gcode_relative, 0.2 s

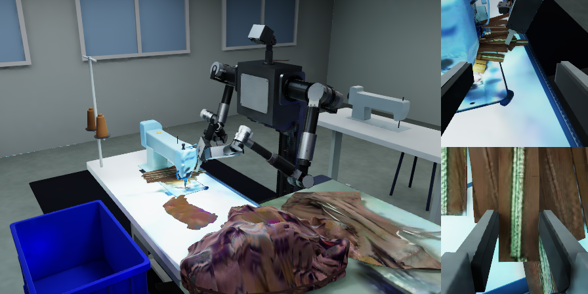R 358 -143 36, 32 -15 -93, -39 -92 2, 24. L 417 139 217, -23 -86 -46, -97 25 0, 49. Camera 1343 1538 869, -53 -78 -34, -83 56 0

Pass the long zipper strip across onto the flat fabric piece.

T1 G91 G1 X-16.5 Y6.8 Z28.8 A1.0 B3.0 C-0.6 S17.1
T2 G91 G1 X0.0 Y0.0 Z0.0 A0.0 B0.0 C0.0 S49.3
